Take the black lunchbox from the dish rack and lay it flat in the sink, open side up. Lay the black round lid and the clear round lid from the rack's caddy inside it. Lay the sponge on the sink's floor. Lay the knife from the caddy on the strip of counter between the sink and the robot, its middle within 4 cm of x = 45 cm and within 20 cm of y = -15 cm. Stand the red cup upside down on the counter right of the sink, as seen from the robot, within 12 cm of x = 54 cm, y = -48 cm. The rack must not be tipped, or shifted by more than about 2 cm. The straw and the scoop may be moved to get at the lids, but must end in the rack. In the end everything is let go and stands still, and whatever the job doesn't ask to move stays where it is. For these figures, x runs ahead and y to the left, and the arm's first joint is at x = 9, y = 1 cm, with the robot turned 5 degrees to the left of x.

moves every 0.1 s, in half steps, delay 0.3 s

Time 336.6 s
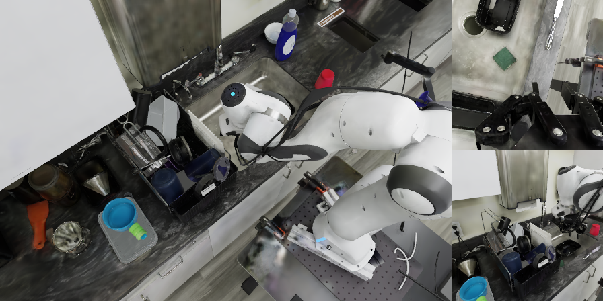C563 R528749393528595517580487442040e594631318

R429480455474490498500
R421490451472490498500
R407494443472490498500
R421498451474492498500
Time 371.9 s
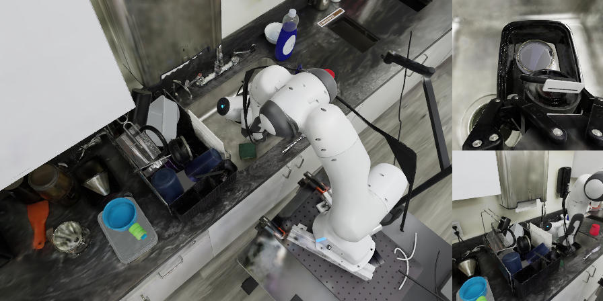C563 R543824463553576537558500418077e547679381

R508542520502494498490
R508542518502494498490
R510544516502494498490
R510546516502494498490
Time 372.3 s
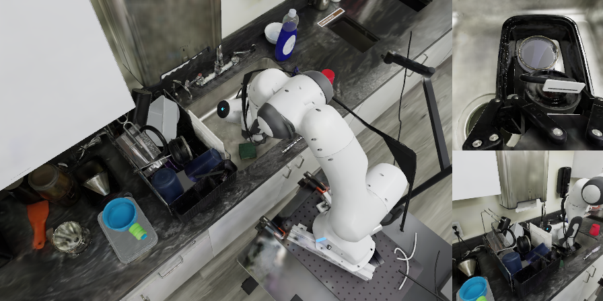C563 R543828464553575538558500419077e546683382

R510542516502494498490
R508536518502494496490
R508530518502494496490
R508526516502494496490
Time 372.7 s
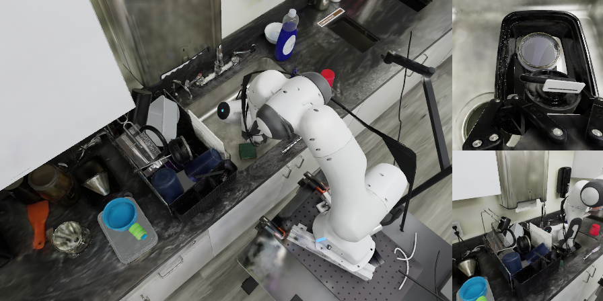C563 R543831464553576538559500419077e546685383

R510526516502494496490
R512524514502494496490
R510524512
R506518508
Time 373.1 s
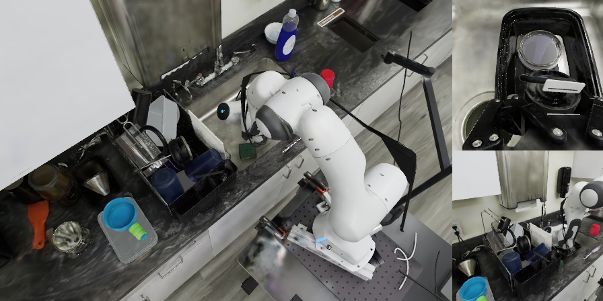C563 R543832465553575539559500419077e545687383

R500510506
R498502504
R498496502
R498494500
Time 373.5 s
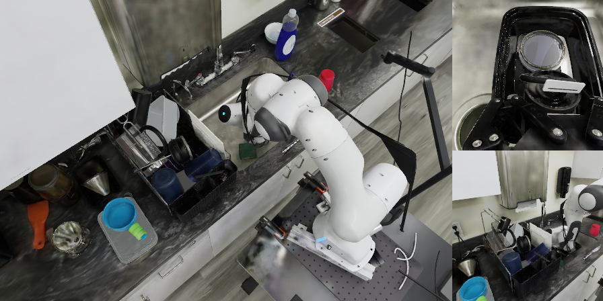C563 R545835466554574540561499420077e544690384

R500496498
R502496496
R502496496
R502496496
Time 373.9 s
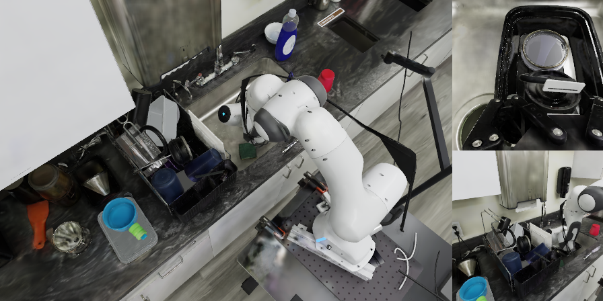C563 R544835467553574541561500421077e544690384

R502496496
R502496496
R502496496
R502496496500502502514
R502496496500502502511
R502496496498502500511
R502496494498500500507
R504498494
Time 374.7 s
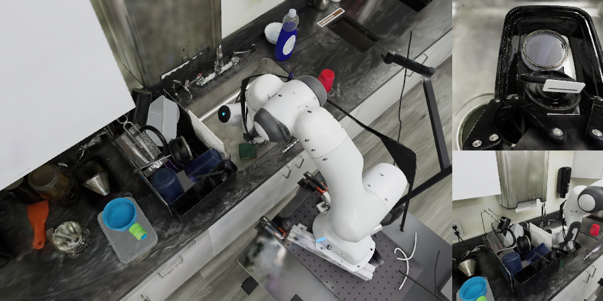C563 R544835467553574541561500421079e544690384

R504500494
R502500496
hold
hold
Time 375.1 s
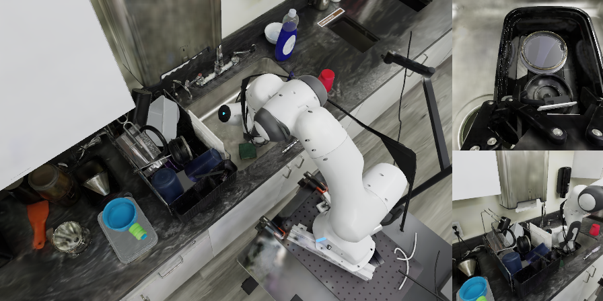C563 R544835467553574541561500420088e544690384

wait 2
R488460490
R478420482
R476380476494500506500
R480354470490502510500
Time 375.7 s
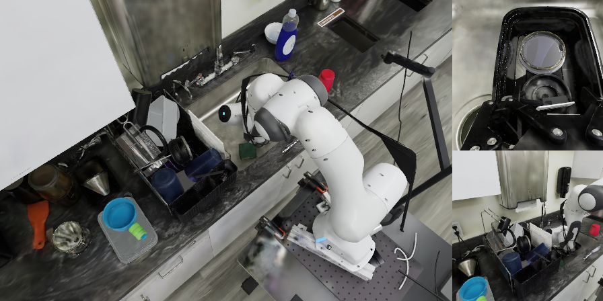C563 R544835466553574541561500420088e545688383

R494342466486504516500
R506340464480506520500
R514350462478506520500
R516360464478504522500
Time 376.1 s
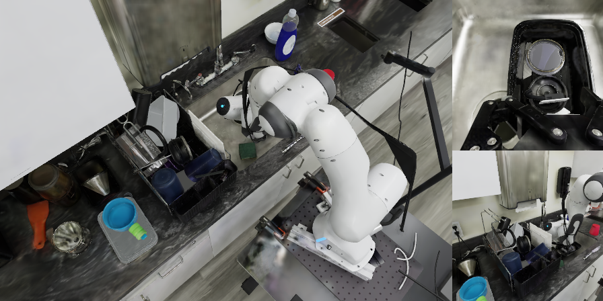C563 R540820466549577541562502422088e548677380

R514382464480504518500
R510402466482502516500
R506440470488502510500
R506472474490504504500
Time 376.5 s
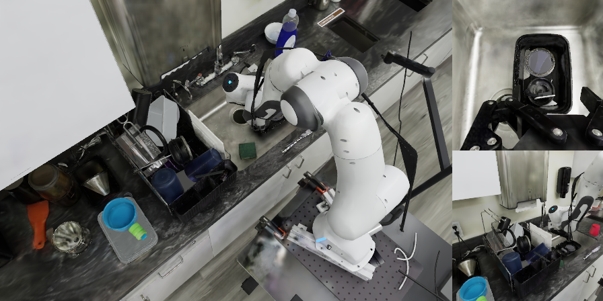C563 R540798464540585534562502421088e560659374

R504494478492504500500
R502506484494504498500
R502506490494504498500
R502504494496506498500
